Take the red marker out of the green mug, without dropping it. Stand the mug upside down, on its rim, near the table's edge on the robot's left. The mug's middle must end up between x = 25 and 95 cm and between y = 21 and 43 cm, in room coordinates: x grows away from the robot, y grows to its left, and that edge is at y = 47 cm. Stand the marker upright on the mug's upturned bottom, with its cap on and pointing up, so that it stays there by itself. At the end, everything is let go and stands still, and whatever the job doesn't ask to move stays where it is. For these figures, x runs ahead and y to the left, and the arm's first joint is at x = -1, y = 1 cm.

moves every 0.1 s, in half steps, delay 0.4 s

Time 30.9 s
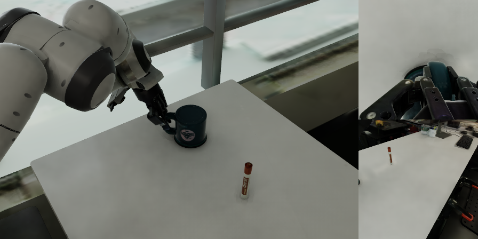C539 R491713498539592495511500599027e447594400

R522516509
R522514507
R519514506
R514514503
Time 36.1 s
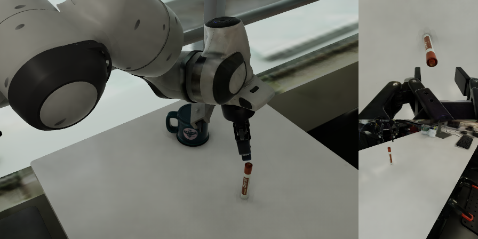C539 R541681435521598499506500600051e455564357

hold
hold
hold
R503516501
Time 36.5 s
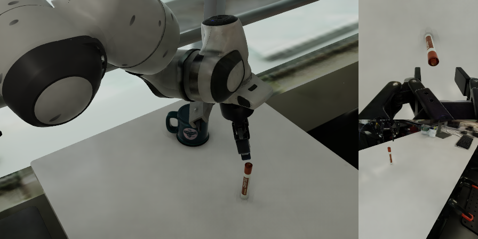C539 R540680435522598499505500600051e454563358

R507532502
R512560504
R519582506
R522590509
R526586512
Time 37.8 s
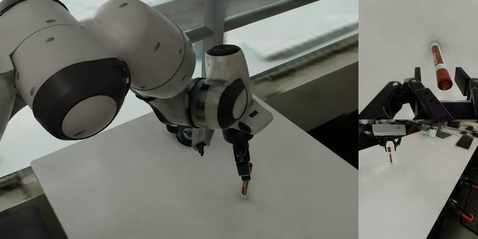C539 R542697433521598498506501600051e461570360

R512512510
R509510507
R504506505
hold
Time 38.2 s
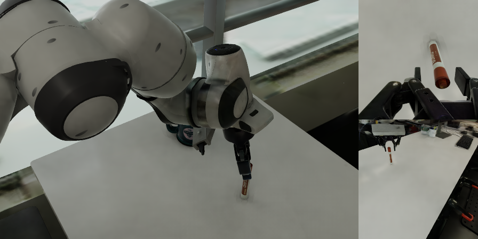C539 R543697434522598498506501600051e461571361

hold
R498496501
R497496499
R497496499
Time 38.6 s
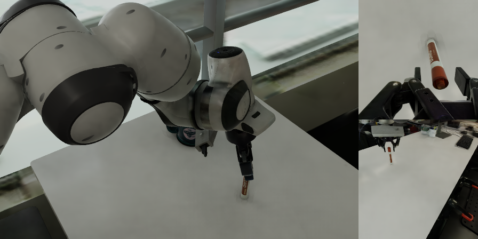C539 R544698435522598498506500600051e463573361

R497496497
R497496497
R497496497
R497496497
R497496497
R497496497
R497496497
R497496497
R497498497
R497498497
R495500498
R495500498
R497500497
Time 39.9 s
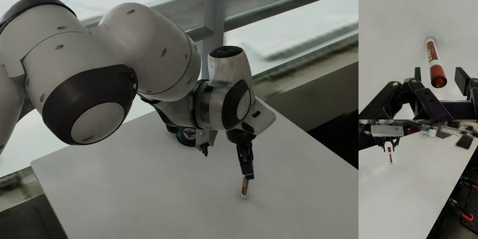C539 R544698435522597499506500600051e463573361

hold
hold
hold
R499500498501500502460
R499502498501500502460
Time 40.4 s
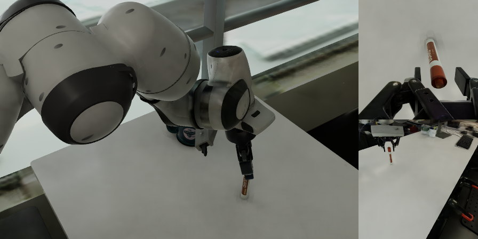C539 R544698435522597498506500600051e462573361

R500502500501500502460
R500502500501500502462
R499502503501500502472
R499502503500498500481
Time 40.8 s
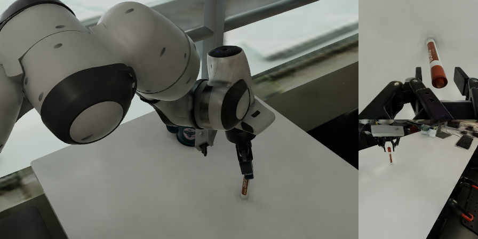C539 R544698435522598499506500600038e462572361

R499502503500498500481
R499502503500500500481
hold
hold
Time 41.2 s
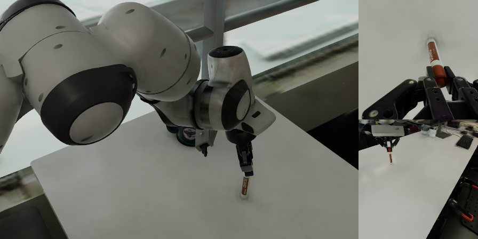C539 R544698435522598499506500600019e462572361

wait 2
R498484505
R495468510
R481438535
R469410554
R454394581
R442388603496498500490
R436392616
R435398623
R437408624
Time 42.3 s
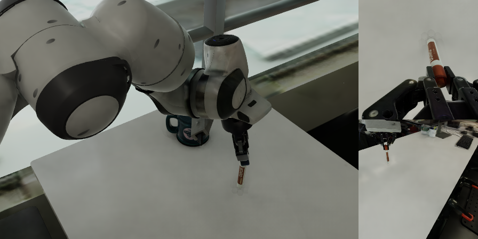C539 R539689443521598501506498600019e459570362

R440416625
R441442629
R440466636498504501490
R446494631
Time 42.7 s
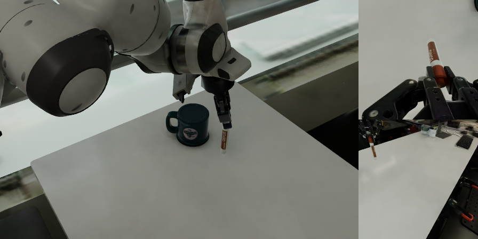C539 R528674461522598500503499600019e453567368

R455514626
R475530603e505572581
R489536585e502570574
R505536558497506497490
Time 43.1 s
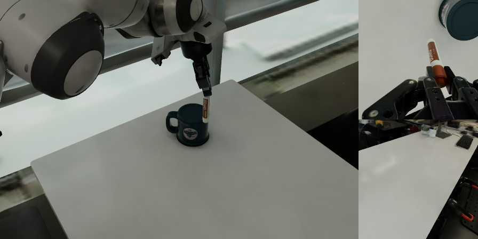C539 R515664480522597500502499600019e450569376

R509532541
R515520524
R522510513
R524504506499504496490
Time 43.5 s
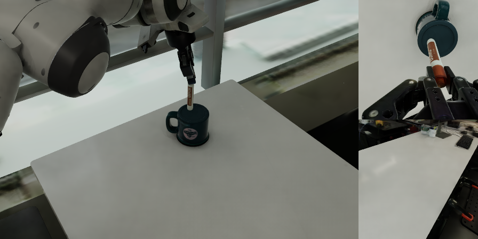C539 R508668494521598500502499600019e449575385

R523502504499504496490
R518502504
R518504502
R516504503
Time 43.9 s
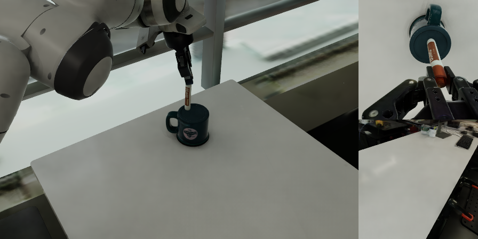C539 R507670496520598501502499600019e449578388

R511504502
R505504502
hold
hold
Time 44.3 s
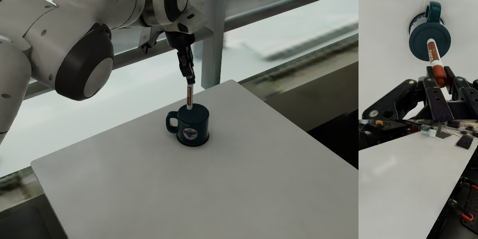C539 R509670496521598500503499600019e449579388

hold
hold
hold
R499504498
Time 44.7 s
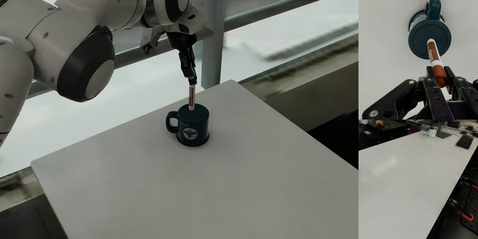C539 R510671497522598499504500600019e450580389

R499510498
R499514498
R499518498
R497522499
R498520501
R499520503
R499520503
R500520504
